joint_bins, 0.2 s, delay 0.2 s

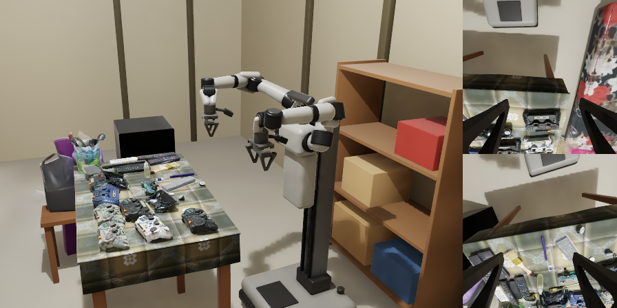R joints -110 57 -84 -83 22 -58 -93, 417 -192 215, 0 0 -100, 26 97 0, 89. L joints -112 58 -93 -69 31 -89 -99, 390 271 211, 0 0 -100, -1 100 0, 89. Torso joints 519. Base. Camera 1122 1638 816, -38 -86 -34, -91 41 0

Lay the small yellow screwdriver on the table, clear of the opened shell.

128 128 128 128 128 128 128 253 128 128 128 128 128 128 128 252 128 136 129 130
